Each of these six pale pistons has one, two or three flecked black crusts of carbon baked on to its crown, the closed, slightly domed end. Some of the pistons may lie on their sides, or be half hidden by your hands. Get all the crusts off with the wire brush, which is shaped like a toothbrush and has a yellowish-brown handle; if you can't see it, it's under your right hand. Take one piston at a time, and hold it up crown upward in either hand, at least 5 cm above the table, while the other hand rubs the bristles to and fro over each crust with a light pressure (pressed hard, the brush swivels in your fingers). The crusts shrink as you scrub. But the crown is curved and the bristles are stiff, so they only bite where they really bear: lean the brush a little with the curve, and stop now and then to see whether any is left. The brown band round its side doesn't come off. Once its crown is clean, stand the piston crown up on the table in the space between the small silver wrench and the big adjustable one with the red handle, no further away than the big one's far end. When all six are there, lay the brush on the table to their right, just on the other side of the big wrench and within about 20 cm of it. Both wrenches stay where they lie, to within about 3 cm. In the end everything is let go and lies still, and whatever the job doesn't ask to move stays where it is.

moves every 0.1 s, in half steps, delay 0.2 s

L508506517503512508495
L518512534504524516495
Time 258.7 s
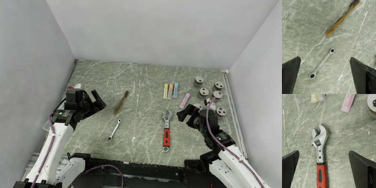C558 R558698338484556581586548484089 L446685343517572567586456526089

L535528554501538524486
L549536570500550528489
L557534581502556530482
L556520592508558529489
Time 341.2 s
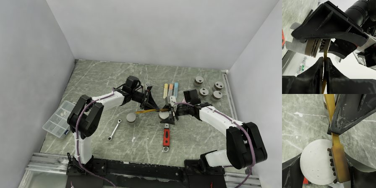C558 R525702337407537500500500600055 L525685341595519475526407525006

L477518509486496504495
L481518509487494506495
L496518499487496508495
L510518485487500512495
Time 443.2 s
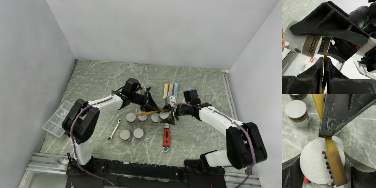C558 R525703337408538501501500600055 L526685338595526484530408525006

L520464469511504505495
R498496502 L477458475515504494495
R500498502 L439456482522504483495
R500500502 L409468483521500479495
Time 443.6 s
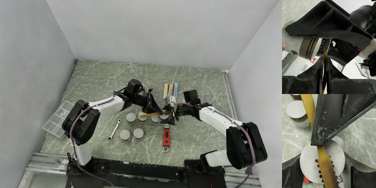C558 R525703337407538500501501600055 L528685336594529484532408524006

L396480489521496477495
L431482493518498482495
R504504499 L467480492516502486495
R504502499 L497474492517506490495
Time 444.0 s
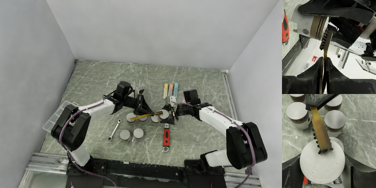C558 R525702337407537500500499600055 L515684334596524488526406522006

L503474492515506492495
L503476490513506494495
L503478490511506494495
R502504500 L503478492511504494495
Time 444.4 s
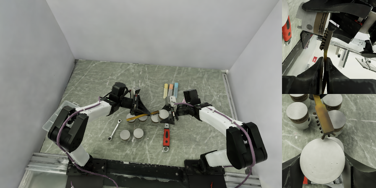C558 R525702337407537500500499600055 L512684334597521490523405520006

L503482494508504497495
L503488496
L503496496
hold
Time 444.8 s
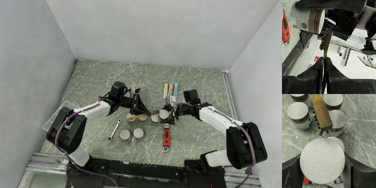C558 R525702337407537500500500600055 L512682333597520489521403515006

hold
hold
hold
L501498504
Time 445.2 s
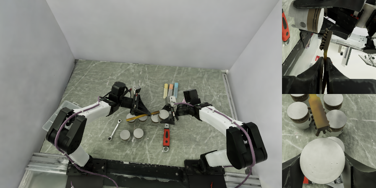C558 R525702337407537500500500600055 L513681333597520488521403514006

L502498504
L502496504
L502496504
L501500504
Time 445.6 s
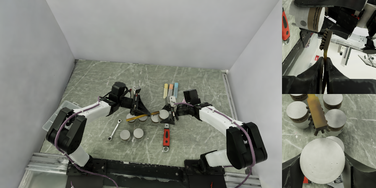C558 R525702337407538500500500600055 L512682333597520488522404515006

hold
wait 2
R491486511498526496490 L469502496496504502495
R485474522493552491490 L440502490493508507495
R457460497500566498490 L415488515505502509495
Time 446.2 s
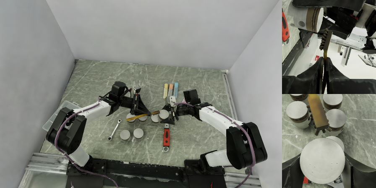C558 R525703337408538501501500600055 L513681333597520488522403515006

R433450466505568507490 L401472543519494510495
R422490442504558514490 L419474545538492515495
R424524439500550518490 L443490530547496520495
R449568462496544513490 L465512513552498528495
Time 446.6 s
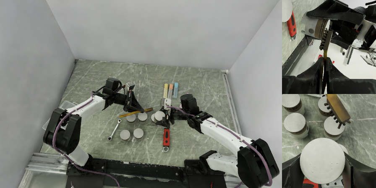C558 R518698331411542519520497598055 L502679338597525491525404510006

R469590478493538507490 L474526515555494533495
R486574504497532506490 L473528524559490535495
R492554515501526510490 L476524531561490536495
R492522519508518515490 L476522533563488536495
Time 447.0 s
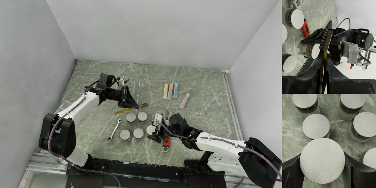C558 R510712318415546526530502595055 L497678341594535500534407487006

R488504520510512517490 L476524535563488536495
R492502513510510515490 L474526536563488536495
R495508509507508511490 L475528538565486536495
R501512504505506509490 L473534538563486536495
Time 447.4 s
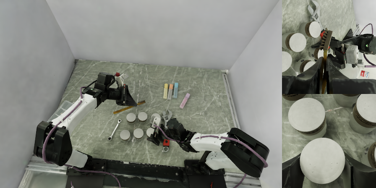C558 R510721319418548531537503593055 L495679344588545515547420462006

R502514502503506506490 L473534540563484536495
R502504502503506506490 L471530544565484536495
R506504499501506504490 L472524546567484536495
R508504497501506504521 L472520548569484533495
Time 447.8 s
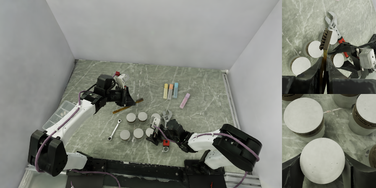C558 R509723320417546532537502593055 L493681347580551531559442444006

R508504497501506504521 L470514550571482533495
R531514478491504491521 L473518542565484532495
R557528458479504477500 L474520534560484531495
R569488457479504479500 L479520527547486524495
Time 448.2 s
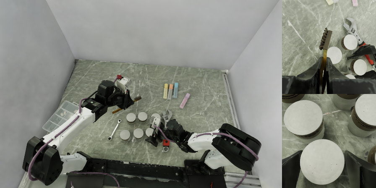C558 R509722321417545533537501593074 L491685351571551548567470432006

R570446463484506486500 L479522521537488517495
R579422484491514491500 L482514520526488511495
R585412503493524495500 L484508518517490506495
R610442522489538491500 L488504516513492504495
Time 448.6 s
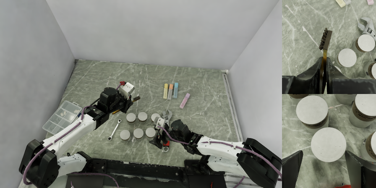C558 R515714317418547533538503592076 L489688352565548559570491429006

R629472530485548490500 L490504513510492503495
R642494540482556488500 L489506511508492501495
R643496542483556490500 L489508509506492501495
R639484547487558494500 L491508505504494501495
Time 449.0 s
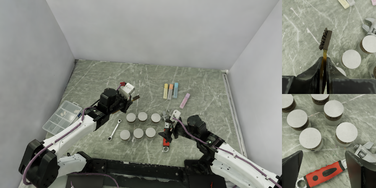C558 R530699323425542550556501583076 L489688353564546561571496430006

R637474549491558495500 L495504505
R637470549493558495500 L493496511504492498495
R640466553496558497500 L492490515505488495495
R642466552496560497500 L518498512503484496495
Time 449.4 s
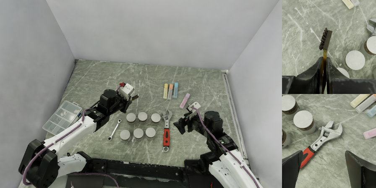C558 R553694334448545572582503557076 L487689354562545564573498432006

R642468554496560497500 L547506506503482494495
R642472552494560497500 L597528489498486496495
R644468554496562497500 L629550481492486499495
R648464553497566494500 L647552479490484499495
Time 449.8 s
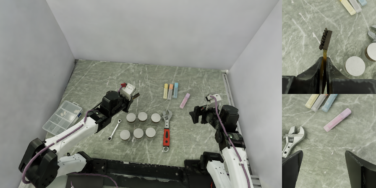C558 R576688343476546585597504526076 L492688355559542569576501435006

R650458555501566494500 L654528486494482497495
R640456555503562496500 L657500496501478492495
R632458552503558496500 L659490498501478490495
R602464541504546498500 L661494495501478492495
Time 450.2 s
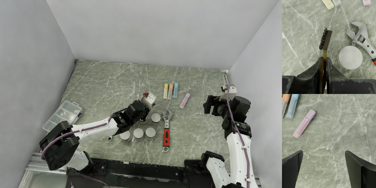C558 R596685351502551586600503496076 L515699347557549566575502433006

R579468530504536498500 L660502491499480494495
R551476518506524497500 L654522488498480496495
R534482510506516497500 L647542485496482499495
R525486505504512498500 L627564486494484501495
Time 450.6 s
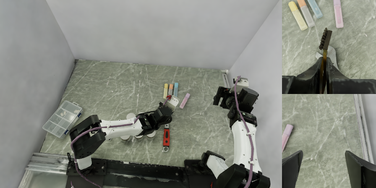C558 R609682357519553583597502477076 L543698345557544569577500436006

R521488503504510498500 L611576488494486501495
R519488504504510499500 L582578493496488501495
R518490502504510499500 L562574498496490501495
R516490502504508499500 L535566504496490501495
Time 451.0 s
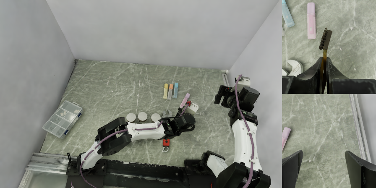C558 R611681358521552583597501475076 L566706341556542571579499438006

R510492503504504498500 L519556506498492498495
R504494503 L507552507498492498495
L503552506498494498495
L501554504496494499495
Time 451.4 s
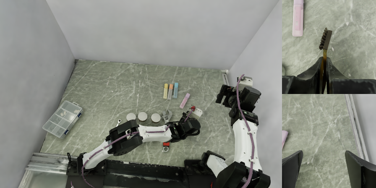C558 R613680358524551583596501471076 L572716340554544572580500440006

L496558502496494502495
L492550501494494503495
L492542501495496505495
L492536499495496505531
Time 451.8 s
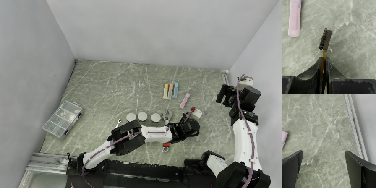C558 R613680358525550583596501471076 L573719341554543572580499440006

L492534499497496504531
L492532501496496502527
L492534501497496504500
L492534499495496505500
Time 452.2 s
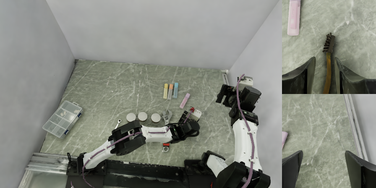C558 R613680358525550583596501471076 L573720341554543573580499441035

L492528499497496504500
L494514499
L488490498497498508500
L481474494496500513500
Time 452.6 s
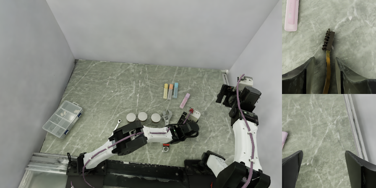C558 R613680358525550583596501471076 L572724341553544573581499442036

L487430496497500508511
L494388497499502506511
L502370500502502500512
L515354504505502489500
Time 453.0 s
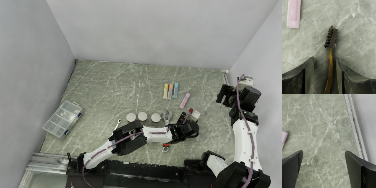C558 R613680358525550583596501471076 L570724341550547573582501443043

L517370504504502487500
L512398502505502489500
L508424501503502492500
L506436501503502492500
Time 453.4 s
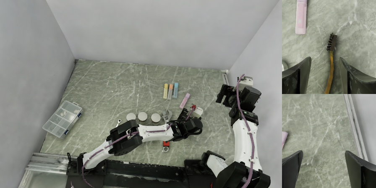C558 R613680358525550583596501471076 L571714341550548572582502443050

L508434501505502491500
L510432503505502489500
L510434503505502489500
L510442503505502489500
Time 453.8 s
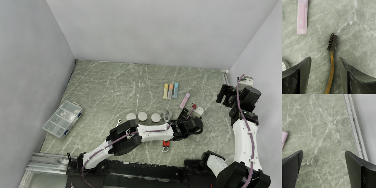C558 R613680358525550583596501471076 L570713341549549572582502443050

L508462501503502494500
L504492499
L500512500
L498522500
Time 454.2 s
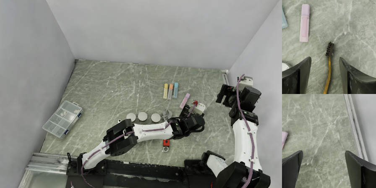C558 R613680358525550583596501471076 L572703341552544573582498443050

L500522500
L500520500
L500520498
L500520498
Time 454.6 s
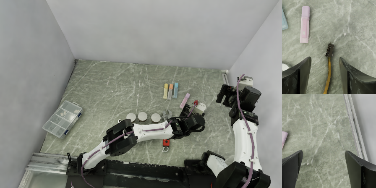C558 R613680358525550583596501471076 L572703341552544573582499442050

L500520500
L500520498
L500518498
L500518500
L500514500
L500508500
hold
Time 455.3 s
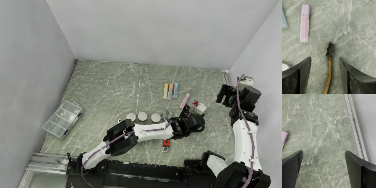C558 R613680358525550583596501471076 L572705341552544573582499442050

hold
hold
hold
hold
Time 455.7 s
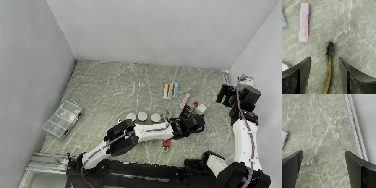C558 R613680358525550583596501471076 L572705341552545573582499442050

hold
hold
hold
hold
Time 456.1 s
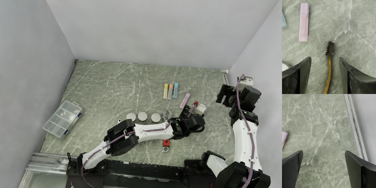C558 R613680358525550583596501471076 L572705341552545573582499442050

hold
hold
hold
hold
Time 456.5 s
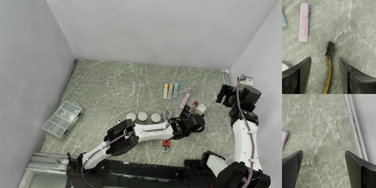C558 R613680358525550583596501471076 L572705341552545573582499442050

done
